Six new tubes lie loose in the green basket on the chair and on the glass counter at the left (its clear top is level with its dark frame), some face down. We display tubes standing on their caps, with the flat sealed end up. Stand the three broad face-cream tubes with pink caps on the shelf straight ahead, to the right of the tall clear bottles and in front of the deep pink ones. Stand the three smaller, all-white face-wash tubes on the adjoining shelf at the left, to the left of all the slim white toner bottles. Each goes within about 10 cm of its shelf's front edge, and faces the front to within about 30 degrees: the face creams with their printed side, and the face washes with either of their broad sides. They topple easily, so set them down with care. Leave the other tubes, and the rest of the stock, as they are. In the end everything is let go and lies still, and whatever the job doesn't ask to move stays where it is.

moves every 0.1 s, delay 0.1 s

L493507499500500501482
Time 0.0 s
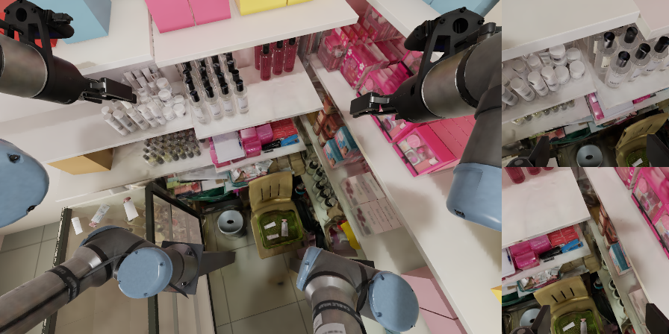C566 R564586322503588548599502490087 L418581336507586550599498490088

L486515498500501502482
L475528496499502504482
L465539494499502505490
L453553491498503507495
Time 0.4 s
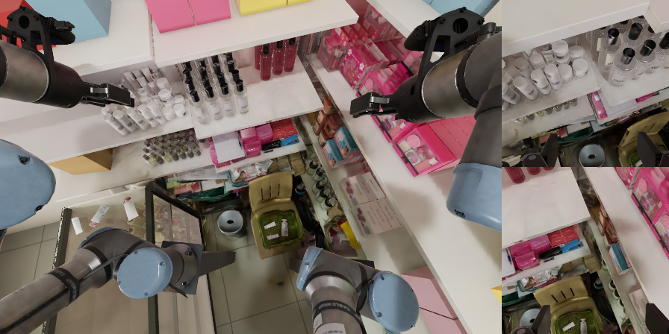C566 R564586322503588548599502490087 L415584336506586550599499490072

L443563488497503509500
L434573485497504510500
L428579482496504511500
L424583480495504511500
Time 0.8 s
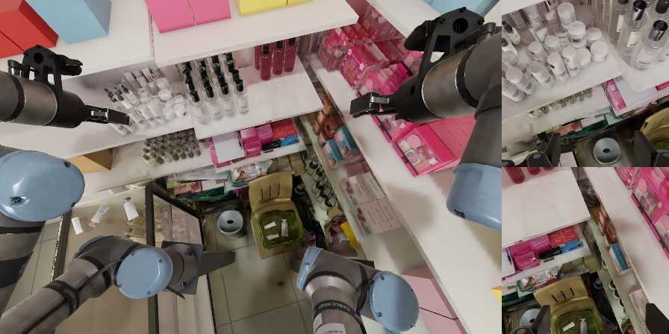C566 R564586322503588548599502490087 L400600333500588548599507487070

L422585478494504511500
L421585476492504510500
L420585474491503510500
L420584471489503509500
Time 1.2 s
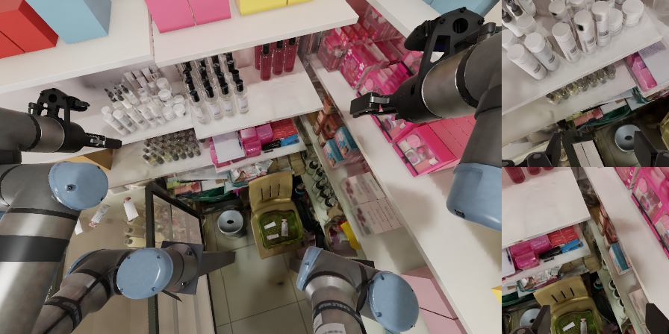C566 R564586322503588548599502490087 L383618329495590544598514483070

L419583469488503508500
L419582467487503506500
L419581465486503505500
L418580464484503504500
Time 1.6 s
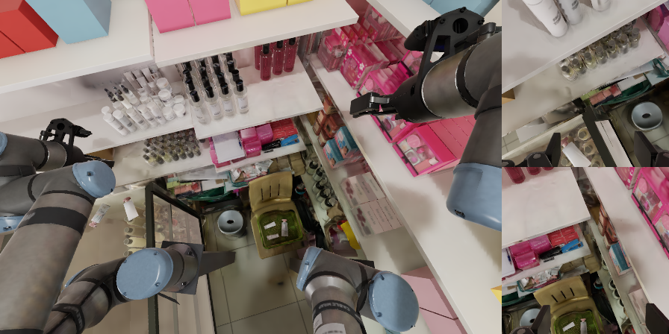C566 R564586322503588548599502490087 L364638322489593535596519479070

L418579462483503503500
L417578461482502501500
L417577460482502500500
L416575460482502499500
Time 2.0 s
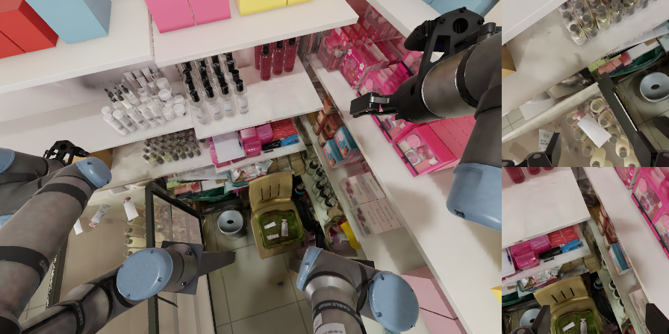C566 R564586322503588548599502490087 L344657313487597522595518475070

L416575459481502498500
L415574459481502498500
L415574459480502497500
L417573461481501497500
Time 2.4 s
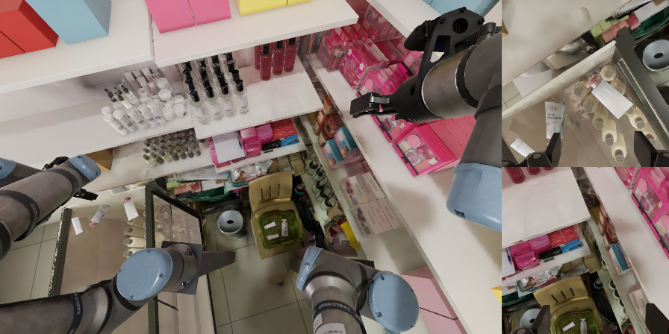C566 R564586322503588548599502490087 L324675304489599507595513471070

L419572463481501497500
L426566468483501497500
L433560472484501497500
L445550478487501497500
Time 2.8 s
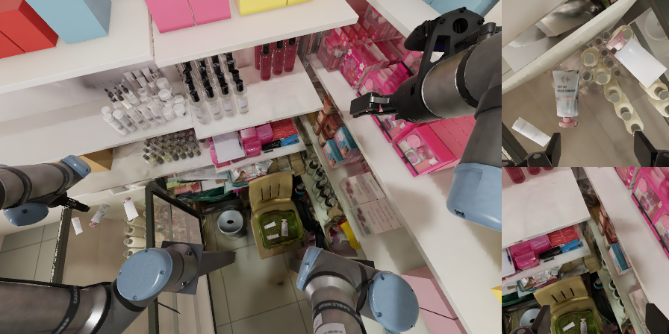C566 R564586322503588548599502490087 L304692295491599492595506468070

L455541482489501497500
L469529488492501498500
L481518492495501499500
L489510495
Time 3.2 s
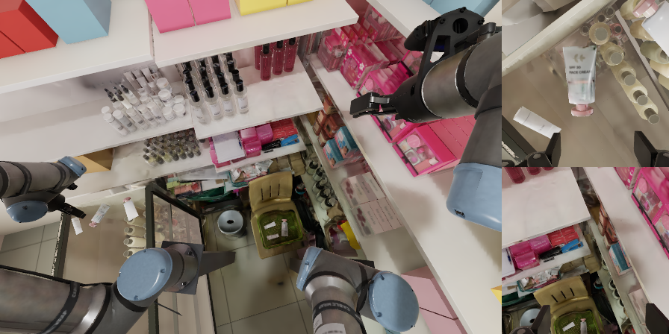C566 R564586322503588548599502490087 L293702291493598482594501467070

L494505498
L497503499
L498501499
hold
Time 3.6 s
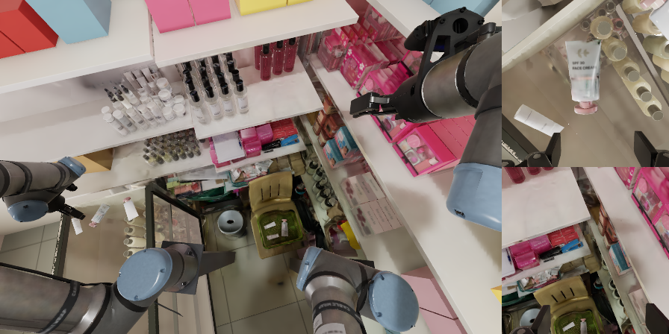C566 R564586322503588548599502490087 L291704290493598481594500467070

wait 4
L500510504503499499500
L500519508505499498500
L499535513508498497500
L498548517510498497500
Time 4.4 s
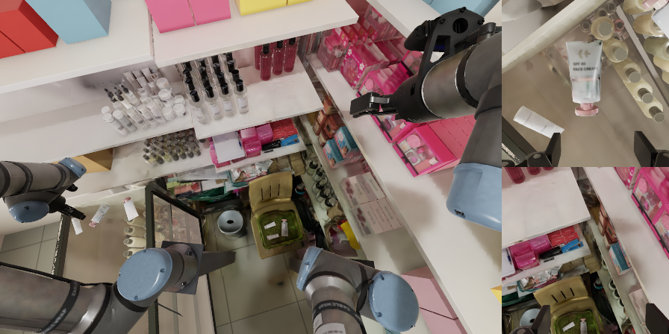C566 R564586322503588548599502490087 L291706290494598482594500467070

L498559517510498497500
L498566516510498497500
L498564511508498497500
L499561506505499498500
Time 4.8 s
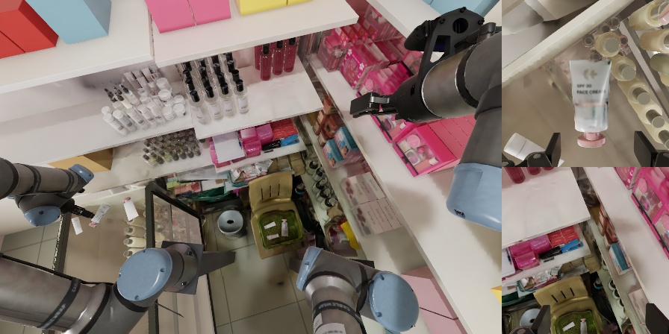C566 R564586322503588548599502490087 L290719294497599490595500469070

L499550502503499499500
L500540500
L500527500
L500516500
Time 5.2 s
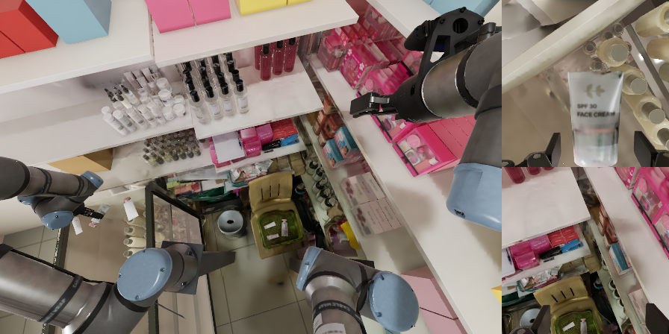C566 R564586322503588548599502490087 L290732295498600493595500470070

L500509500501500500460
L500504500501500500460
L500502500500500500460
hold
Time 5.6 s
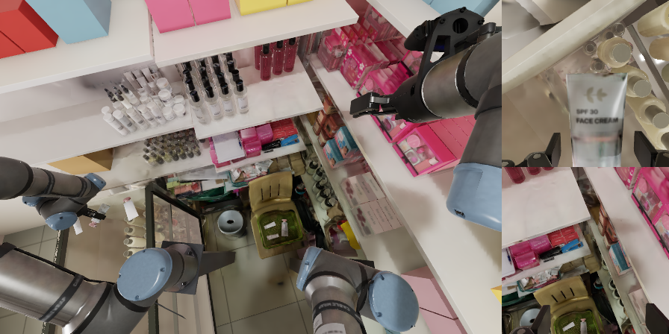C566 R564586322503588548599502490087 L290735295498600493595500470063

L500501500500500500460
L500500500500500500460
L500500500500500500460
R498510501499498499462 L500490500500500500460
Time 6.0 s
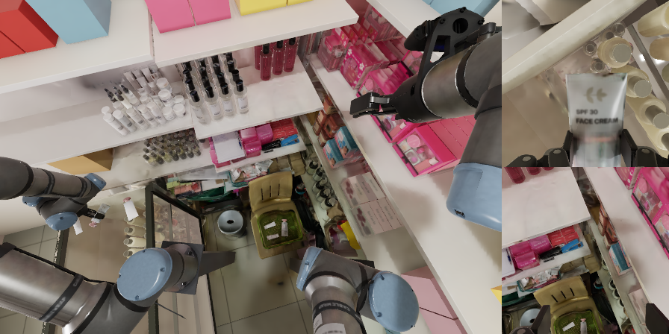C566 R564586322503588548599502490087 L290735295498600493595500470046

R496520501497496499462 L500480500
R493538502495493498462 L505463500
R490553502492491497490 L510448500501500500490
R487571502490488496473 L531440502504500499490
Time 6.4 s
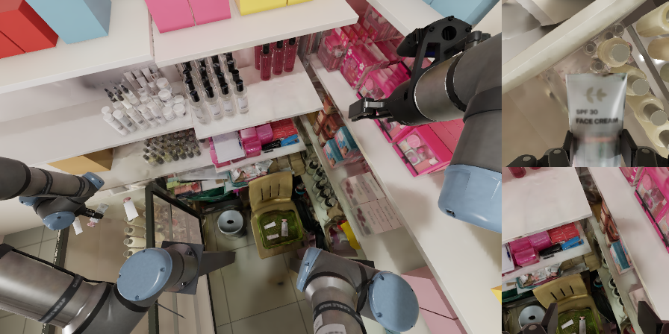C566 R563592322502589546600501493061 L290729295498600493595500470046

R484586502488485494488 L551435504507499499490
R482599501486483494500 L571435511509499498490
R480607501485481493500 L585436517510499498490
R479613499484480493500 L593439523510500498490
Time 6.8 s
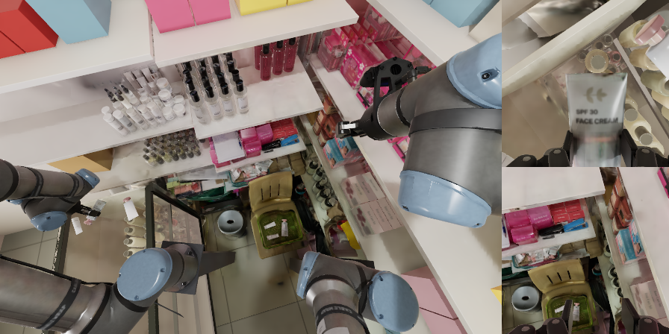C566 R560609323501593538600497504049 L300716296499600498595500470046

R478615497484479493500 L598442528510500499490
R478617495484479493500 L600444531510500499490
R478617493484479493500 L602446533511501499490
R479617491485479493500 L602448534511501498490
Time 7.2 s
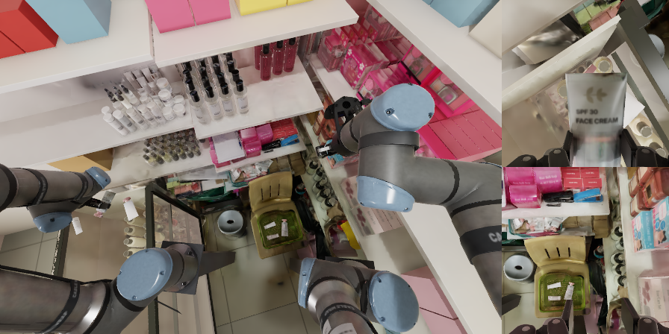C566 R555637323502597526597493522049 L323702303500600506595502470046

R479617489485478494500 L603449535512502498490
R479617487485478494500 L603450536512502497490
R480617486485478494500 L603450536513502497490
R480617484485478494500 L604450536513503496490
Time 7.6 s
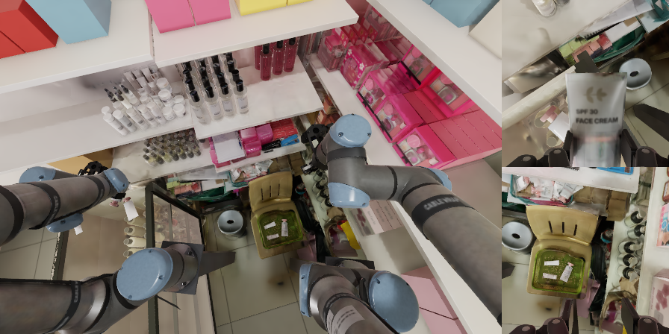C566 R550665321503599513591492540049 L348689312502599516595504469046

R481617483486478494500 L604451536514503496490
R481617481486477494500 L604451536514504496490
R481616479487477494500 L604451535514504495490
R482616478487477495500 L604451536514505494490
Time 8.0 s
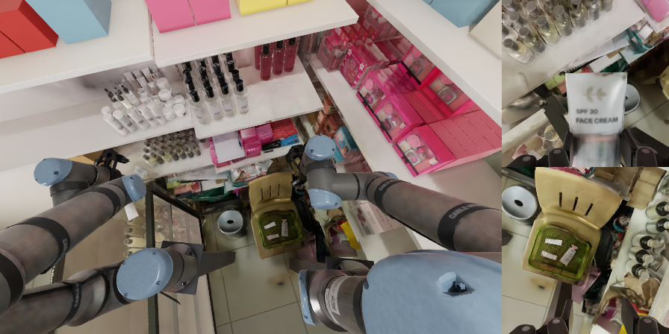C566 R545693318507600502582493557049 L373677321505596527594505467046

R483616477488477495500 L603451536514505494490
R484616476489477495500 L604452535513505493490
R484616477491477495500 L604453535513505493490
R485616475492478496500 L606457534513504493490
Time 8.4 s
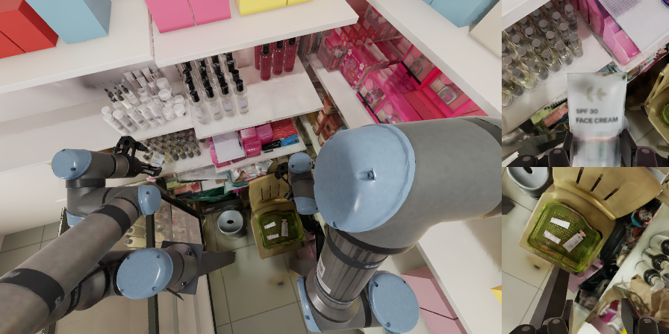C566 R540725312512599493567497574049 L401664332512591539593504463046

R485616475493478496500 L608461534513504493490
R486616473494478496500 L610471534512503494490
R487616473495477496500 L612480534512503495490
R487615471497477497500 L613486535514502495490
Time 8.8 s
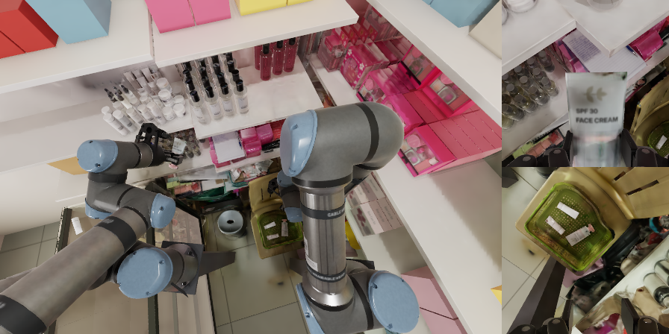C566 R537749307517598490555499584049 L423656340517587547592504461046

R488615471498477497500 L614489536515501496490
R488615470499477497500 L613488538518499496490
R489615469500477498500 L613487539520498496490
R489615468501477498500 L613483541522496496490
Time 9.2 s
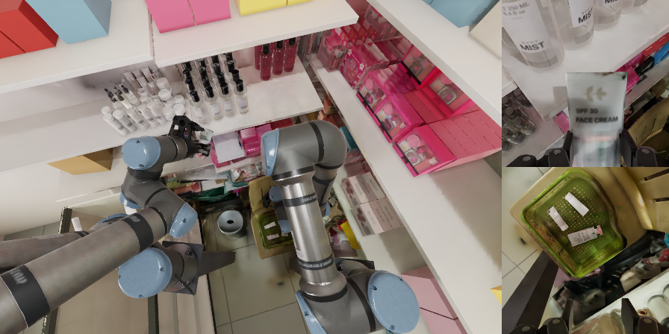C566 R534777301521597492538500593049 L450653349520580557591506460046

R489615467502477498500 L613481540523496495490
R489614465503476498500 L613478538524495494490
R490614465504476498500 L613477536524494493490
R490613464504476499500 L613476535525494492490
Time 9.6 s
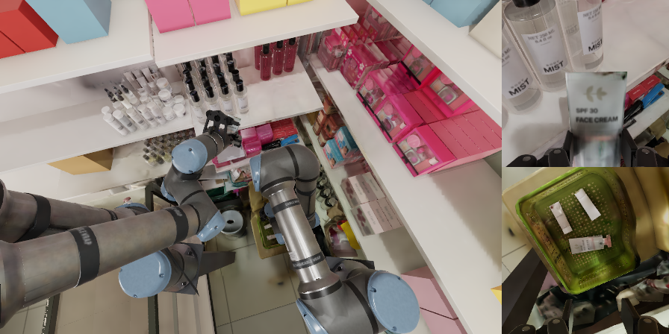C566 R531804294524597498519498598049 L477649359520567571593510464046

R491613464505475500500 L613476534525493492490
R492610465504475501500 L612477534526492491490
R493608466503475502500 L612478534526491491490
R496599471500477503500 L611480535526489490490
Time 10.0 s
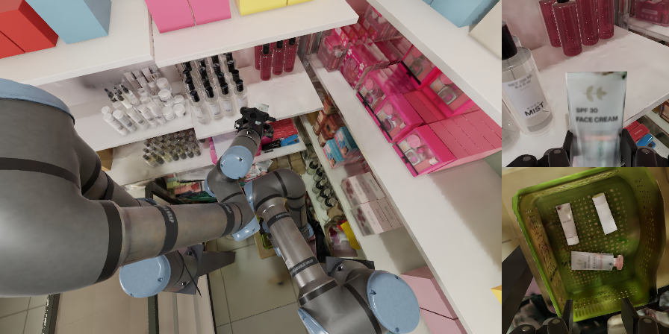C566 R529832285524597506498494600049 L504643369519549585595511472046

R498590476498479504500 L611482536526488489490
R501572484494483505500 L609487539526486489490
R503556491492486506500 L607492541526484488490
R504537496492491505500 L592501550523483490490
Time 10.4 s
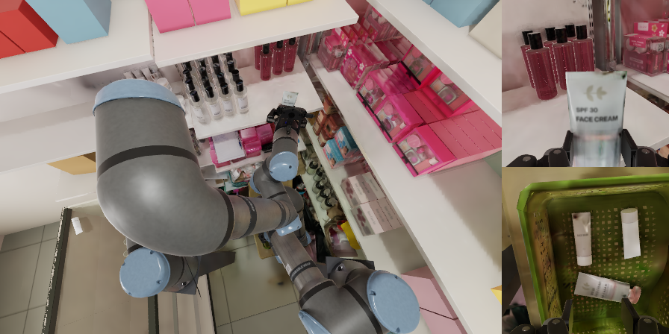C566 R528854280519598509481495598049 L532638378514527595598508483046

R503523498494495504500 L577509557520482491490
R502512499497497502500 L551514562513486494490
R501506499 L529516565508491496490
R501503499 L513515559504495498490
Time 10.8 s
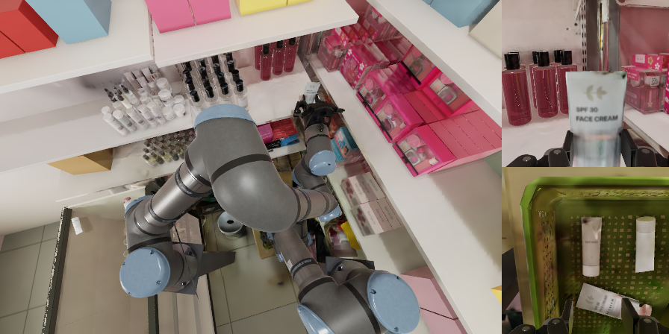C566 R529860279515599505475499597049 L552639391502510599600502497046

L505512551502497499490
L502508536
L500504522
L500502512
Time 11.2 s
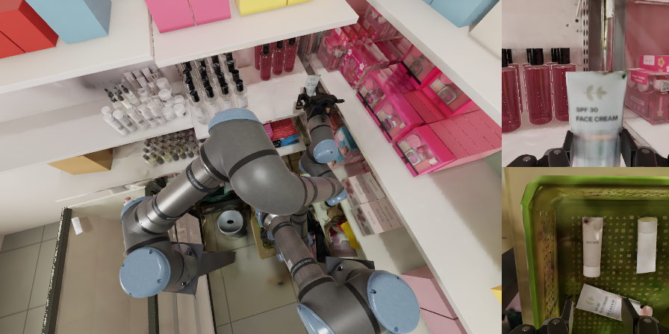C566 R529861279515599504474500597049 L554642404499507600600500501046

L500501506
L500500503
hold
hold
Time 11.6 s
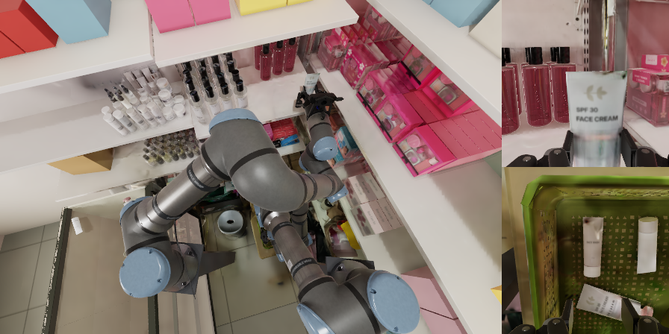C566 R529861279515599504474500597049 L554642406499507600600500501046

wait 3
R497509500499501500500 L500505499
R495518500498501500500 L501510498
R493533500496502499500 L501514498
R492545499495502499500 L501515498
R494555499495502499500 L501511498500501499519
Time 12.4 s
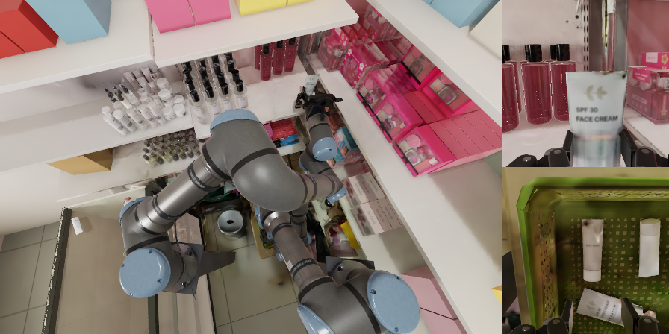C566 R528865279516599503476501597049 L554644406499507600600501501046

R496561499496501499500 L500507498500500499519
R500558499 L500504499500500499519
R502554499 L500503499500500499519
R504544499 L500502499500500500516
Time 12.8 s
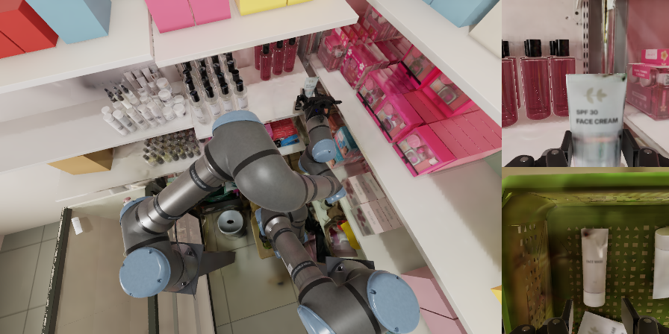C566 R527878279517599499477505597049 L554646406499507600600500501056

R504535499
R503523499
R502514499
R502508499500500500460
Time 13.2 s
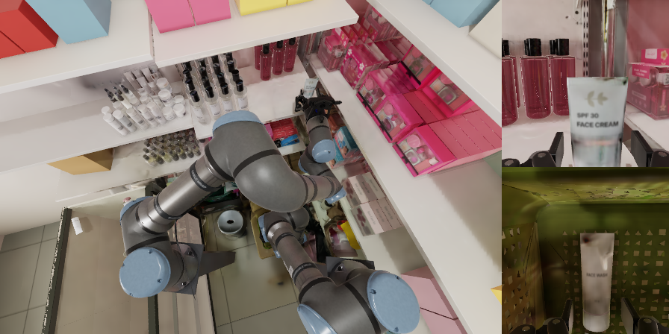C566 R528887279517599499477505597049 L554646406499507600600500501064

R502504500500500500460
R501502500500500500460
hold
R500501500500500500462
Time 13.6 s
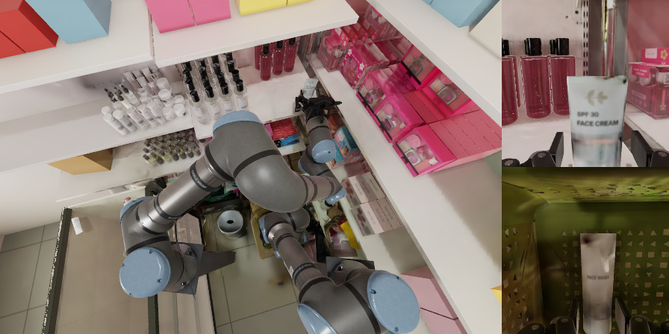C566 R528889279517599499477505597032 L554646406499507600600500501064

R500500500500500500473
R500500500500500500473
R500500500500500500473
hold
R500489500 L500498491
R500479500 L500497481
R500460500 L501494464
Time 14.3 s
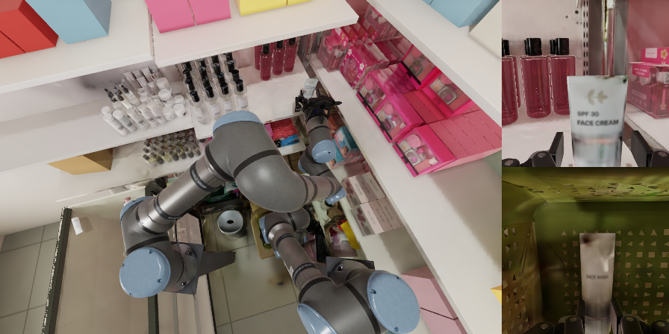C566 R528889278517599499477505597026 L554647405499507600600501501064

R499444502 L501491449
R496425502501501502490 L493481444495506504500
R494411503501502503490 L484471443490512510500
R480401507503506510490 L468466451483521517500
